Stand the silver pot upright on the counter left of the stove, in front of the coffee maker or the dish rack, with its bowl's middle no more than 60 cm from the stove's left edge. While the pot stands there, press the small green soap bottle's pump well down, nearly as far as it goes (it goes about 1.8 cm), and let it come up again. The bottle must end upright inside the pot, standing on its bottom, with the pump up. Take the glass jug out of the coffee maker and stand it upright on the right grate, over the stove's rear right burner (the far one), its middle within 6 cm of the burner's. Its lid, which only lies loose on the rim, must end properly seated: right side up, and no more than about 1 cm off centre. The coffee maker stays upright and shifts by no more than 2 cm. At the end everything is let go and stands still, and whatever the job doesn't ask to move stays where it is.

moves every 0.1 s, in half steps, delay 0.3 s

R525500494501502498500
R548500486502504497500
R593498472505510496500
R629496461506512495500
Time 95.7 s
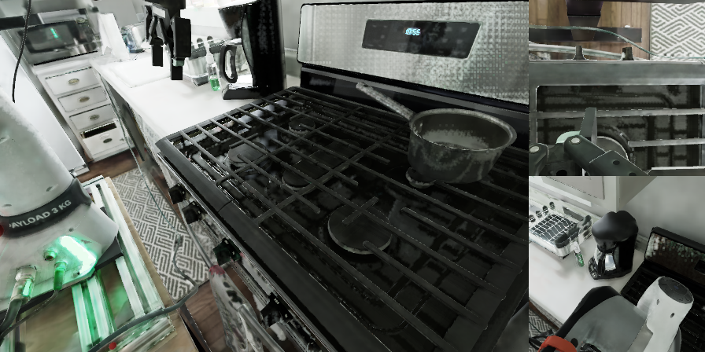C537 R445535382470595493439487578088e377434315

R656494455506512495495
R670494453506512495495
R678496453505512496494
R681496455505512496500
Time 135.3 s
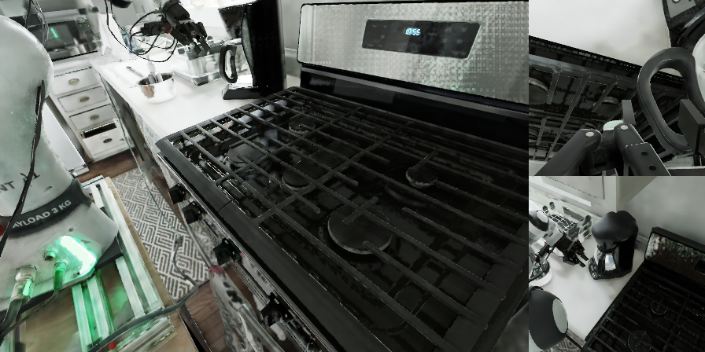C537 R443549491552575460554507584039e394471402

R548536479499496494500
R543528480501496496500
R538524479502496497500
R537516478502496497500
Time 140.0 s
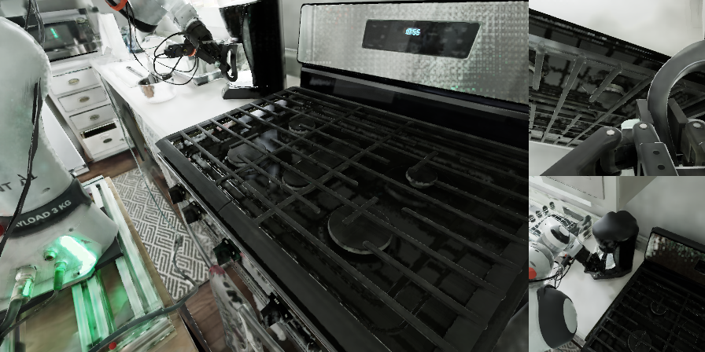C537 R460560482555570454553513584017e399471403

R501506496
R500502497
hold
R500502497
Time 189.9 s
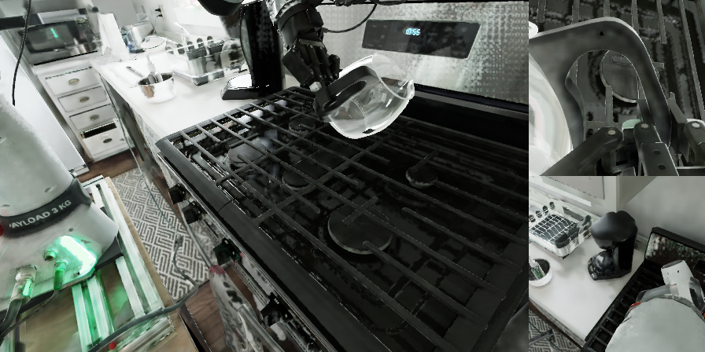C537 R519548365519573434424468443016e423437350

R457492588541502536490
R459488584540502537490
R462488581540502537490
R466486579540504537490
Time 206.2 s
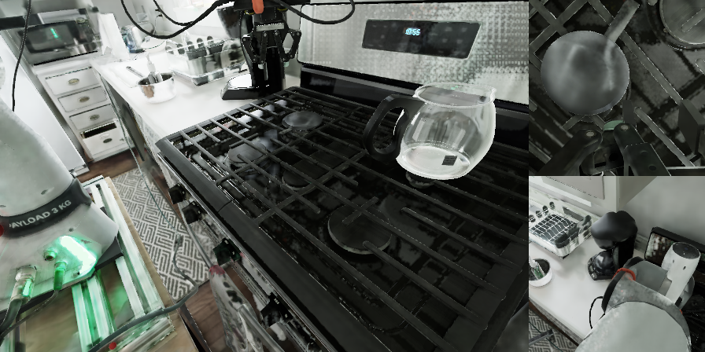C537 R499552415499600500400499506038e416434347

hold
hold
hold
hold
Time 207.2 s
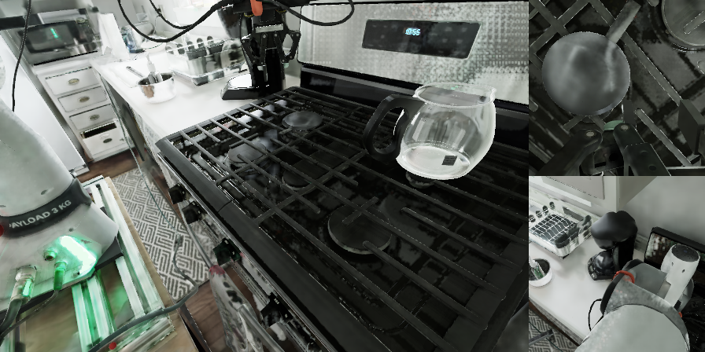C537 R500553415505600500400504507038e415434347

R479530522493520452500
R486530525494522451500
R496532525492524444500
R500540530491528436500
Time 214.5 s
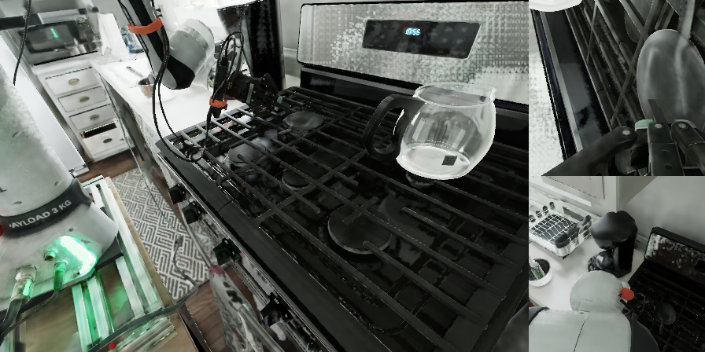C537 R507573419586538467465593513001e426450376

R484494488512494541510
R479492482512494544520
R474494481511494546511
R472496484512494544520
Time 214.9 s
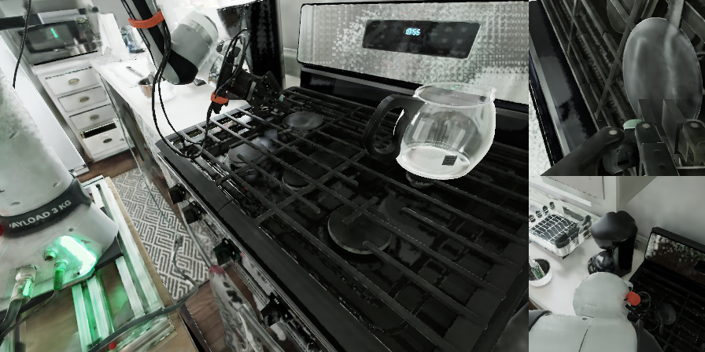C537 R507575422581552473451586517023e426447371

R471498486510494543511
R475500486507496530510
R480500487502498517500
R488512489500500510500
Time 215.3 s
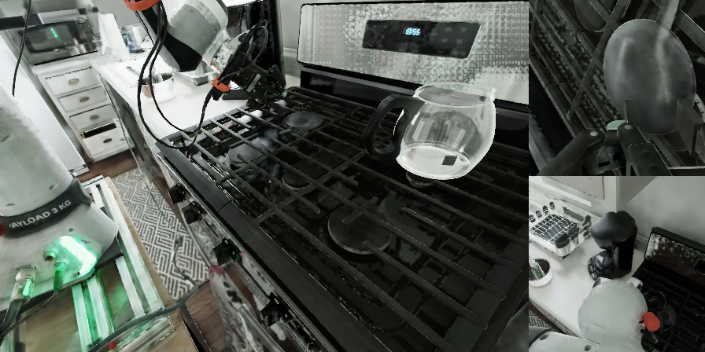C537 R506574421568570481433571520043e425442363

R494522488498502506500
R504530488498502506500
R511534488498502506500
R518540489
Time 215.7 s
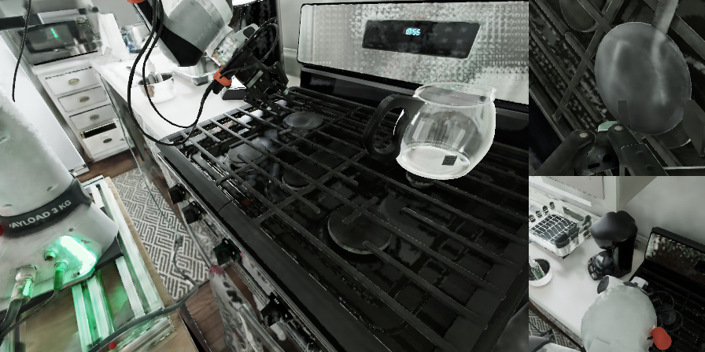C537 R505574420565574483428567520045e425441360

R524542491
R528542493
R531542498
R525536504
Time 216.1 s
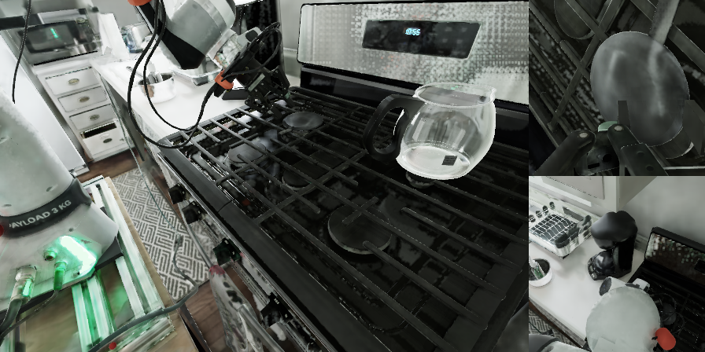C537 R506577418563575482427566521045e426441360

R518528506
R512522507
R510518507
R510516507
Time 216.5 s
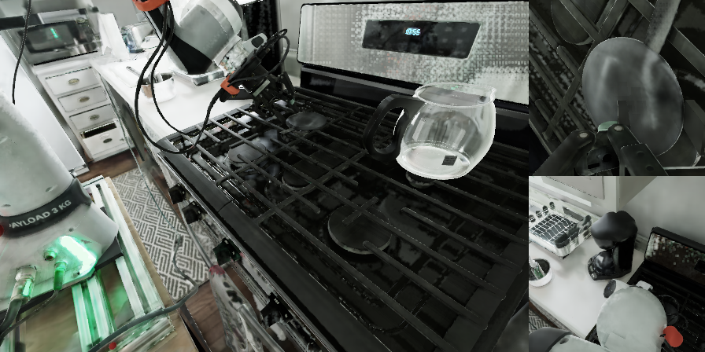C537 R509580416563576482427565519045e429443361

R510514507
R508514506
R504512505
R502508504
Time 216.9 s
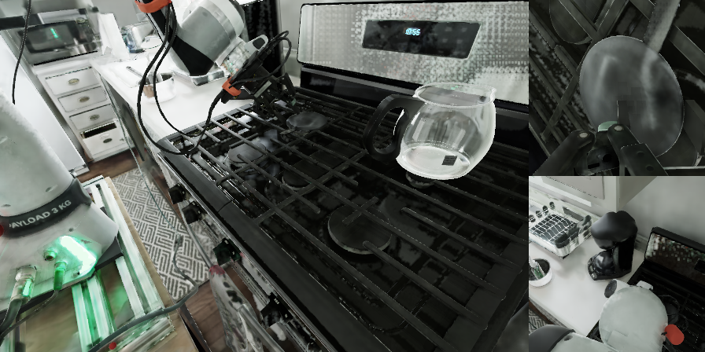C537 R509580417563576482427565520045e430444362

R499502504
R498498503
R497494500
R500494497
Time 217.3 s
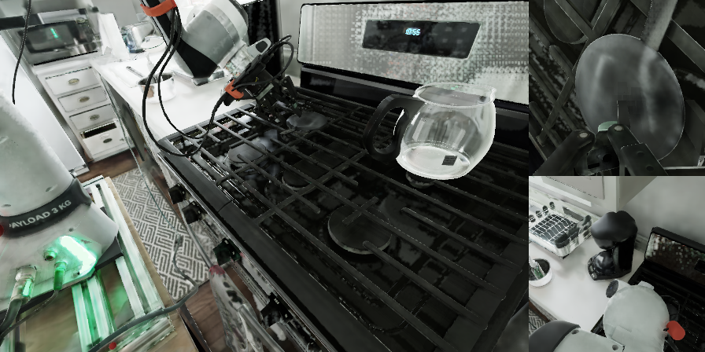C537 R510583417562576482427565520045e431445363

R501496496
R501496496
R500496497
R498496499
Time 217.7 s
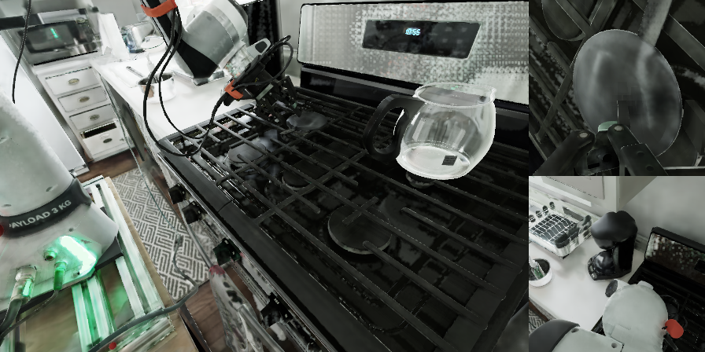C537 R510582418562576482427565521045e431445363

R497496498
R497496498
R497496498
R497496498
R497496498
R497496498
R497496498
R497498498
R496500495
R496500495
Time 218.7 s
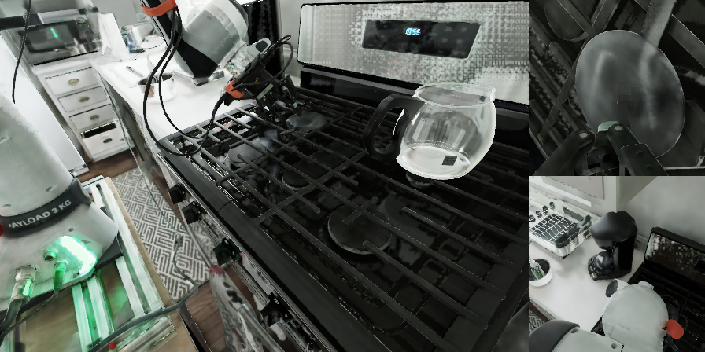C537 R510582418563576482427565521045e431445363

R498500496
hold
hold
hold
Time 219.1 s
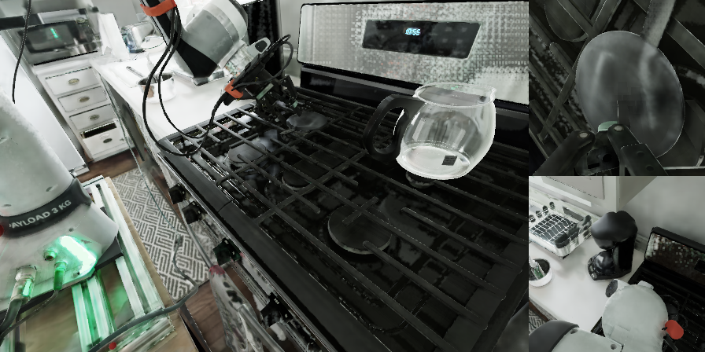C537 R510582418563576482427565521045e431445363

R504502498
R506504495
R506504495
R506504495
R508496496498500496500
R508490496497500490500
R504486498496500485493
R499486502497502480493
R492486507497502478492
R490486507495500476500
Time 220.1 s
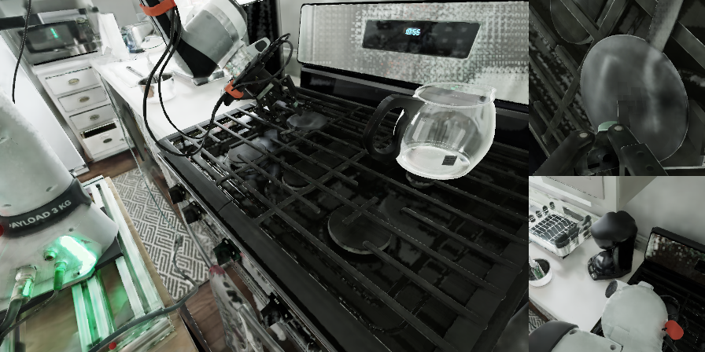C537 R511581416565574481429568519042e430444363

R491486508495500476494
R494488505495500476500
R496488505495500476494
R496492505495500476500
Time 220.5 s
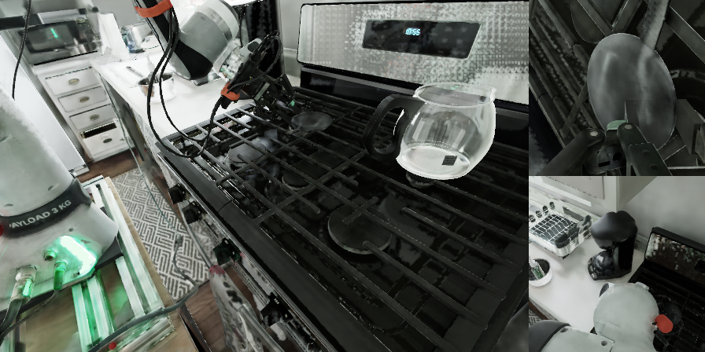C537 R510579417573565479437576517034e429444365

R496496505495500476494
R497498508494500478500
R498502509494500478492
R500502510494500478500
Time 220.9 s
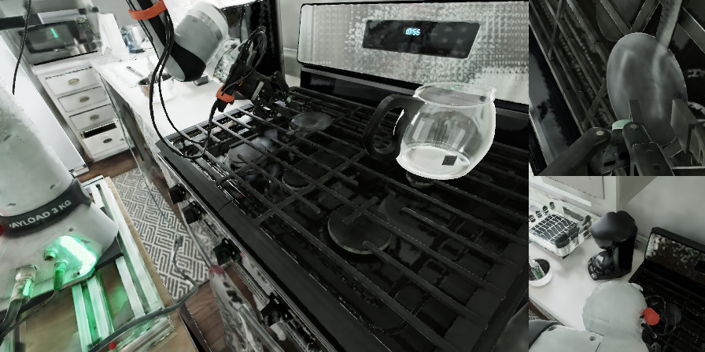C537 R510575416581554477447584514028e427445367

R501504508496500479493
R501504508496500479500
R501510508496500485500
R501514508499500492500
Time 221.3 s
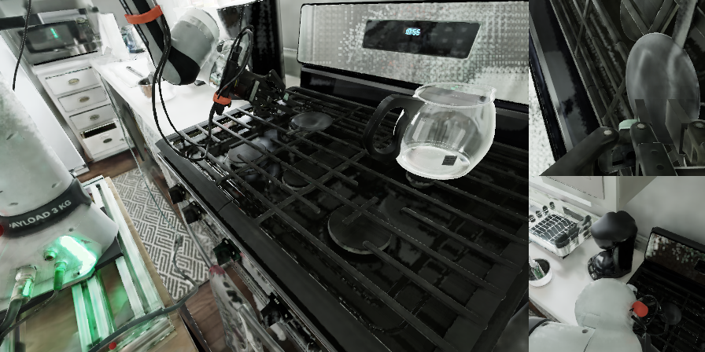C537 R510572416586544475458590511019e426446370

R501516508501500496484
R504516508501500498484
R504516508501500498488
R502516507
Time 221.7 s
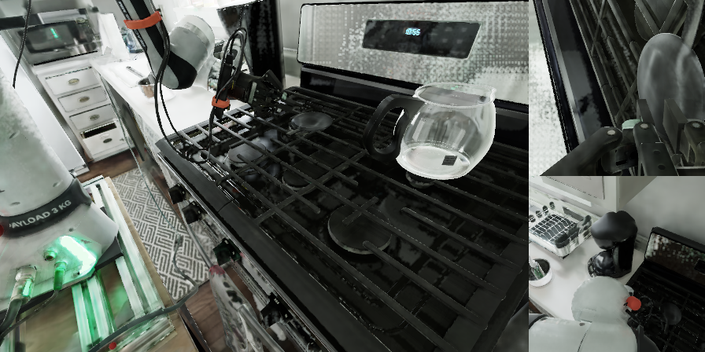C537 R510571416589538475463593510013e426447372

R502516507
R501512508
R503506510
R504502508
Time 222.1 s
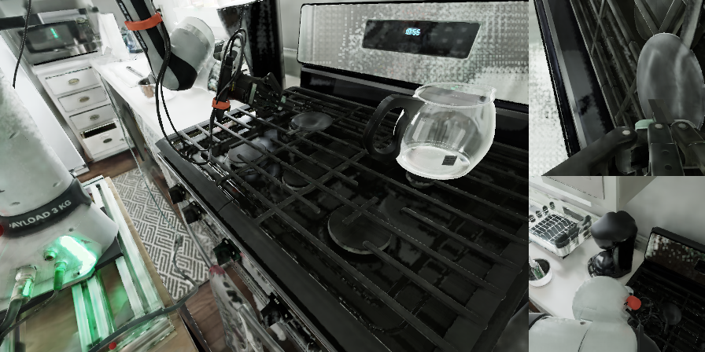C537 R510573416589538475464593510001e426447372

R502500504
hold
hold
hold
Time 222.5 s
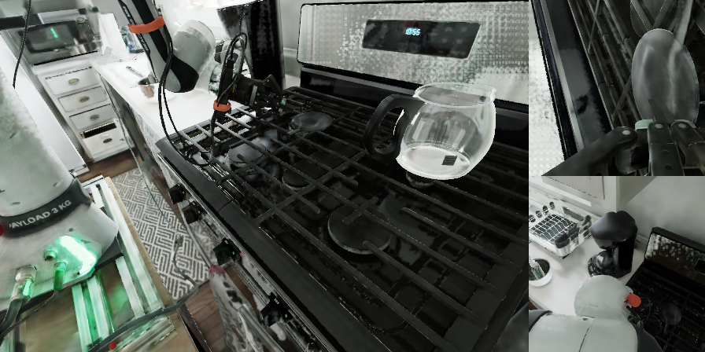C537 R510574417589537475464593510001e427448373

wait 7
R508494499506508515514
R516488499511516528507
R526482502519524544512
R535472504522526554500
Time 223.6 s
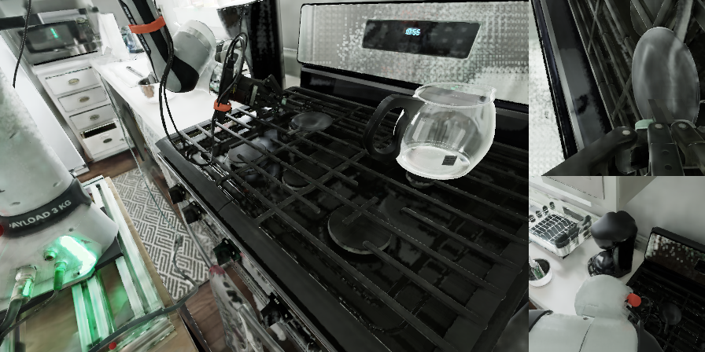C537 R510574417589538475464593511004e427448373

R540466507526528559514
R538466509527526560508
R538474516531526558512
R539484522532524557506
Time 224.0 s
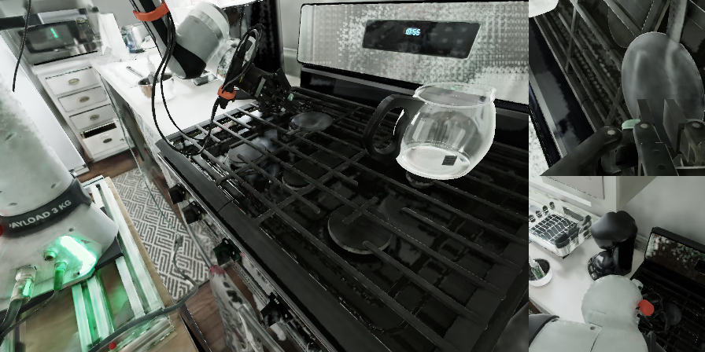C537 R514572417573559467447581527018e428446368

R544496528536524552500
R550506533540526550500
R558518539542526547500
R566528545545526546500
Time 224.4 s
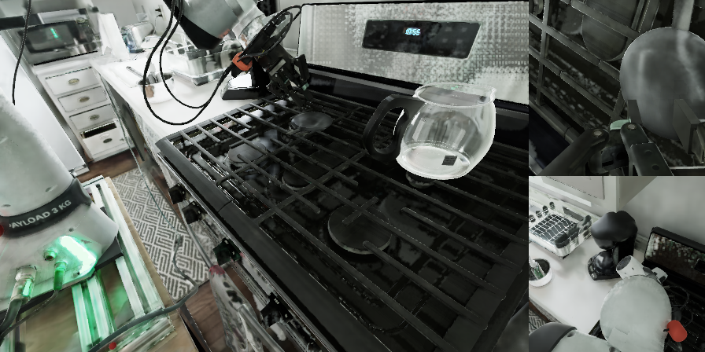C537 R519569417547582468433557548031e432444361

R572532547545528546500
R576532549546528545500
R570534547541524538500
R560534540535520534500
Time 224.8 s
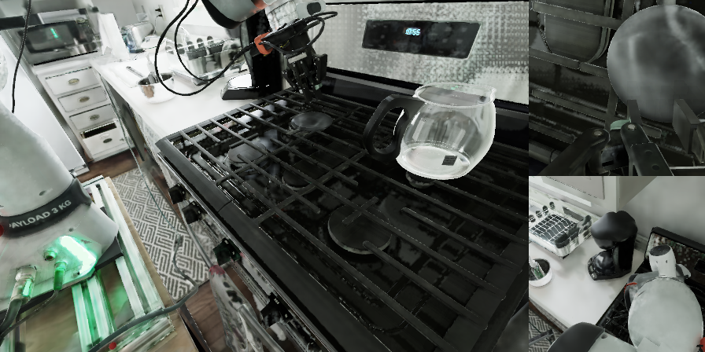C537 R526570419521596480433529568031e440448358

R542538534523512522500
R527538530516504515500
R515536526508500509500
R510532523506498505500
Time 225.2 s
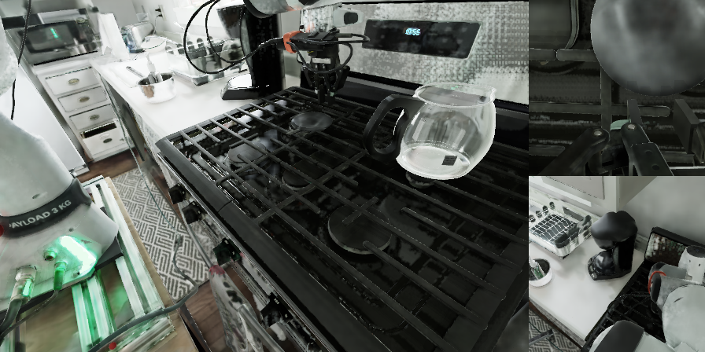C537 R534576422504600496440505580031e449455357

R511518518508498503500
R514506515506498502500
R510498510507498500500
R502494504506498499500
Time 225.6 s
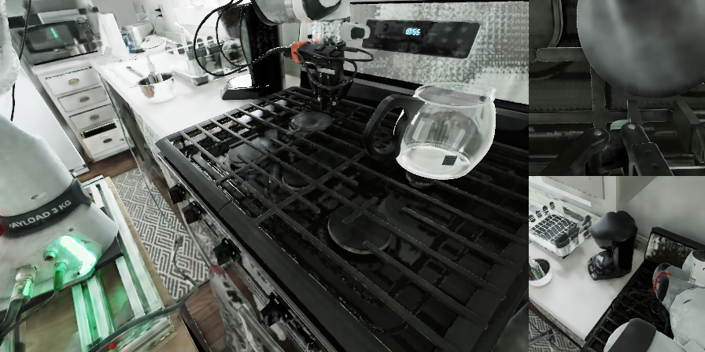C537 R534582424500600497440502580031e454459357

R494494498506498499500
R486494492506498499500
R480492487506498499500
R472492481506498499500
R467492478
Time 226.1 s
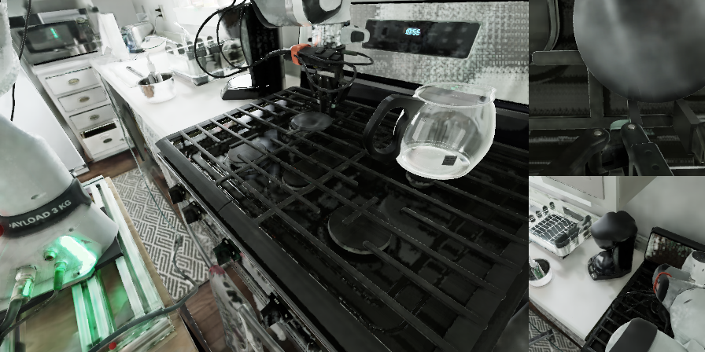C537 R534583424500600497440502580031e454460357

R466490475
R468486473
R470482473506500499500
R470480473506500499500
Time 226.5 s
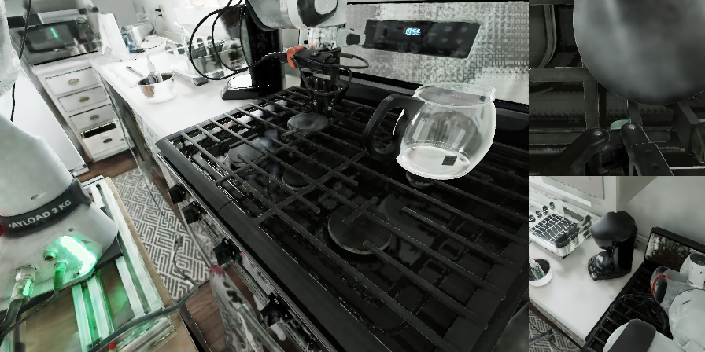C537 R530584422499600497440502580031e452458357

R469480474506500499500
R466482472
R458484466
R460488467
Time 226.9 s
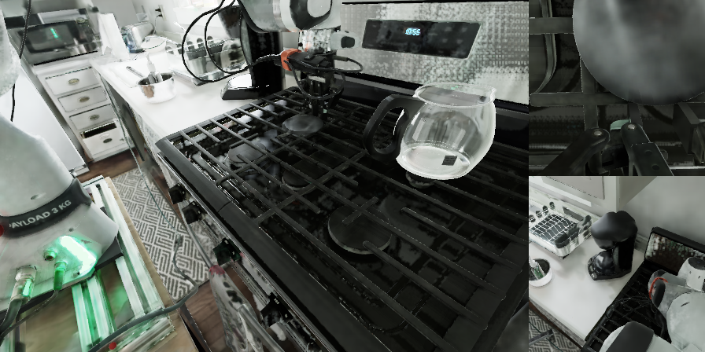C537 R528584420500600499440501580031e450455355

R466492472
R485484486
R498476499
R496454502
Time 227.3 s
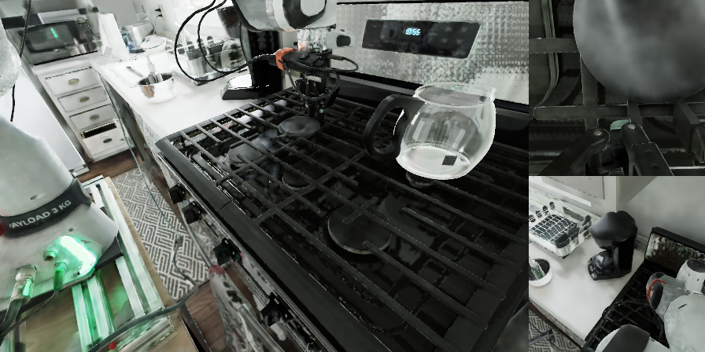C537 R524583417500600498441501581031e448453354

R489436504
R480418503
R472406497
R472410494
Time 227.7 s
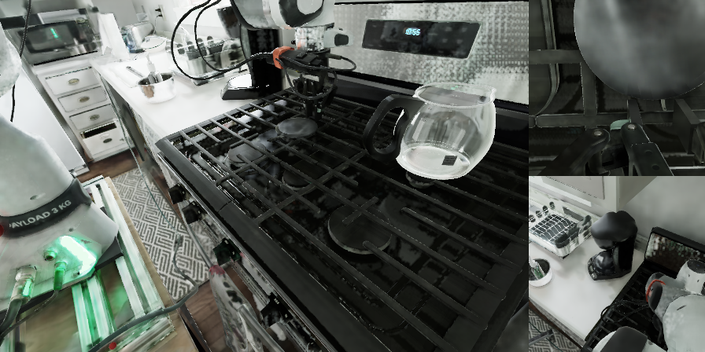C537 R523580418499600499441500581031e446450353

R472418491
R480444490
R487466490
R493484492
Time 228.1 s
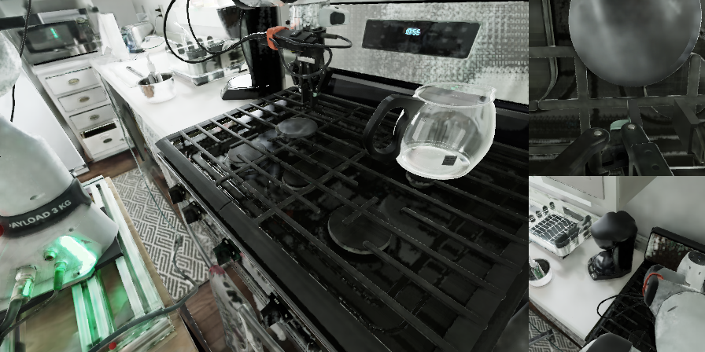C537 R520568419500600499441500581031e440446352

R498492493
R501492496
R501492498
R500492500
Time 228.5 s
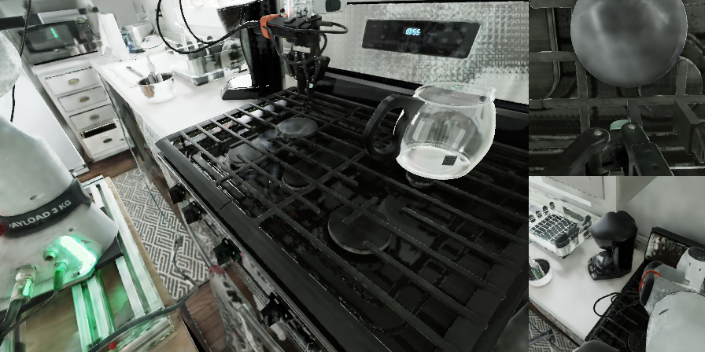C537 R518565418499600499440500580030e437443351

R499494502
R499496502
hold
hold
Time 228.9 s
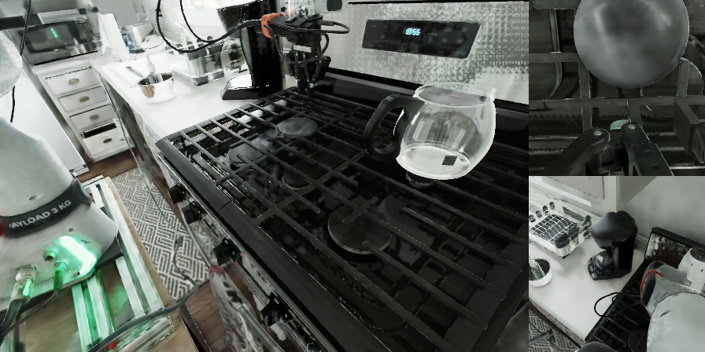C537 R518564417499600500440500580031e437443350

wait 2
R494502501490500490505
R489502502479498482505
R482500501464498471510
R476498502458500463506
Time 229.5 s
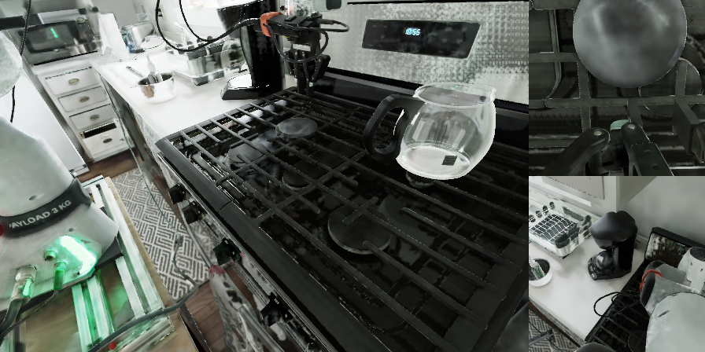C537 R518564417499600500440500580032e436443351

R474496501453502460511
R476494499454502458506
R482494497454502455511
R487494498454500455506
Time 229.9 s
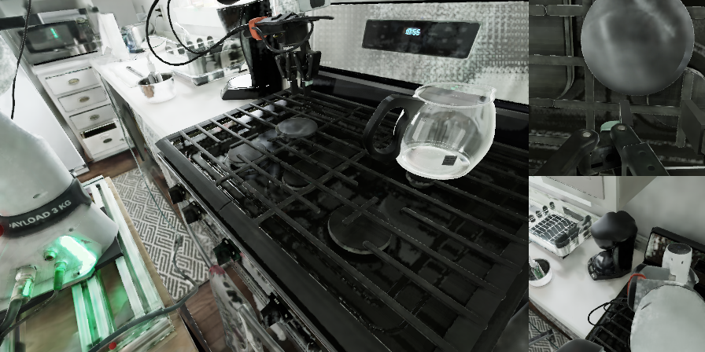C537 R514565418513597481439523576043e433442355

R488496499455500454512
R491502506456500455507
R492508511456500455512
R495510516456498455506
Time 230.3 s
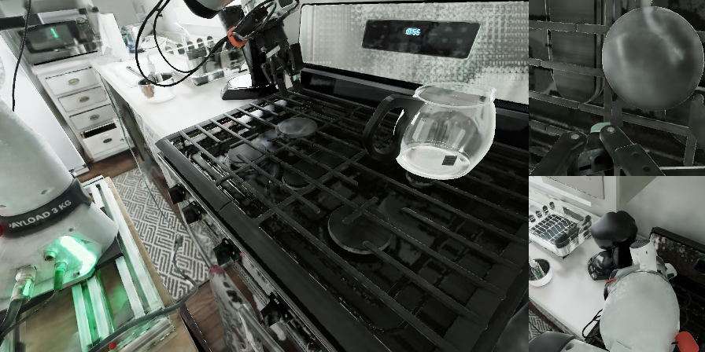C537 R508563416531585458445553565055e429443361

R499510522456498455511
R501510526456498455507
R503512530458498456511
R504516531460496457506
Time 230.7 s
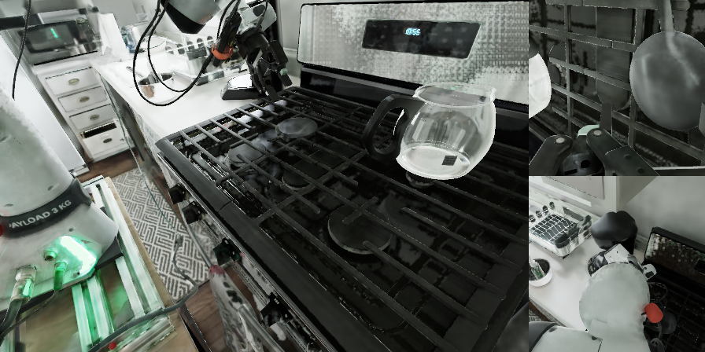C537 R503562414547565440457576549068e428446369

R512532527471496466505
R520546523479496472500
R527552518490498480500
R532552514496498485500
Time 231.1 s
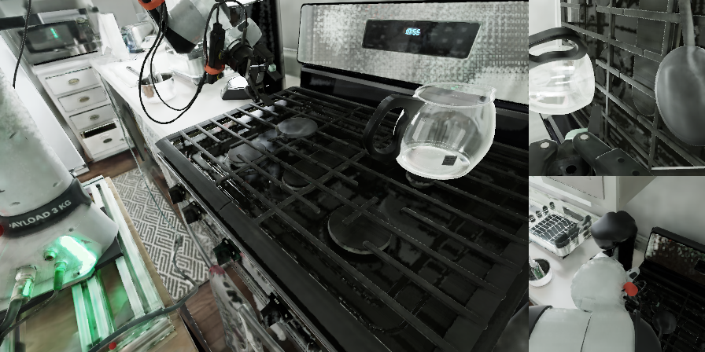C537 R499562414557541429471591529080e428453379

R531536518500498487500
R526522522502498487500
R521514528504496488500
R518510529503496490500
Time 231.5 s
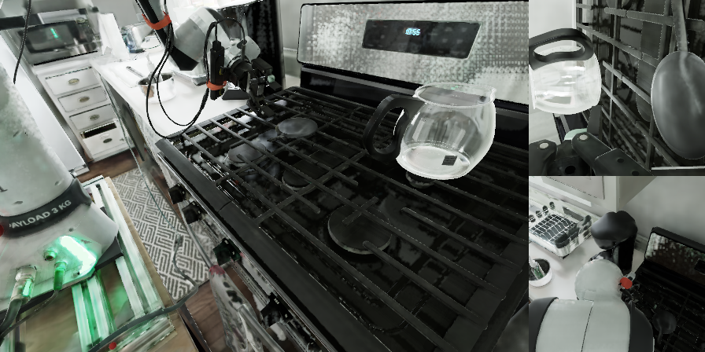C537 R500569412558535426474594524081e430459384

R517510528503496490500
R515510526503496490500
R513510522502496491500
R509510514
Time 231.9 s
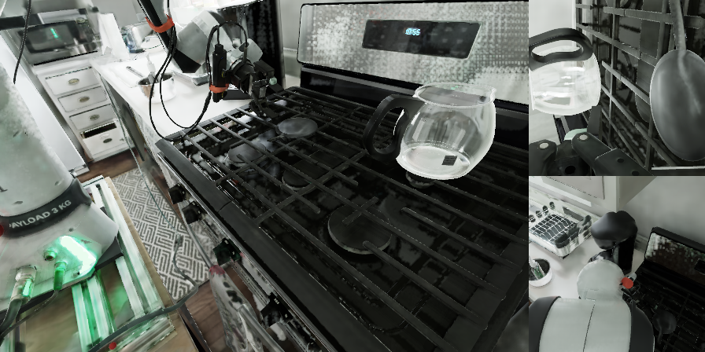C537 R501569413558534426476594525081e430460385

R505506506
hold
hold
R501494498
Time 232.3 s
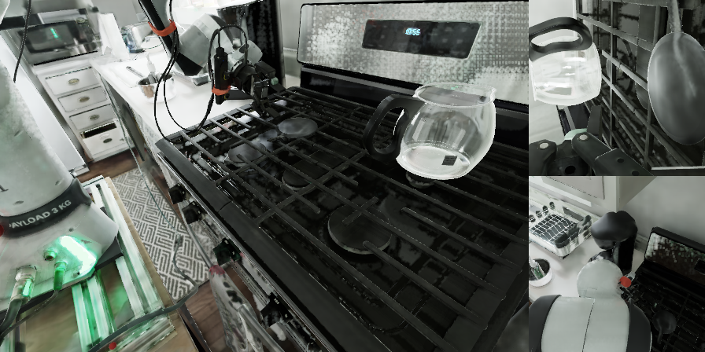C537 R503571416561533428479595525081e430462387

R498496499
R498496499
R497498498
R497498498
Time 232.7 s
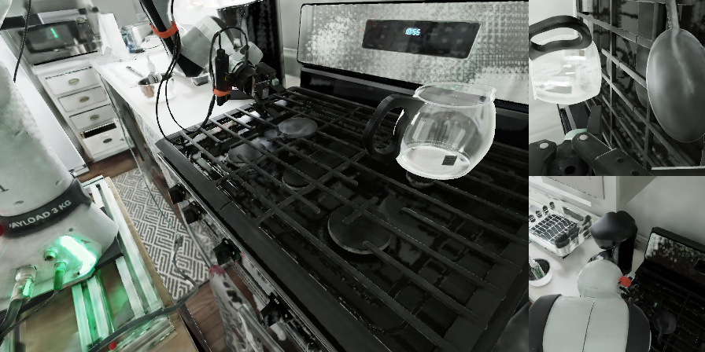C537 R503571416561532428479595525081e431463388

R497504498
R497510498
R497512498
R497518498
R497524498
R498526499
R504526495
R508526493
R509522494
R512520491
R514518491
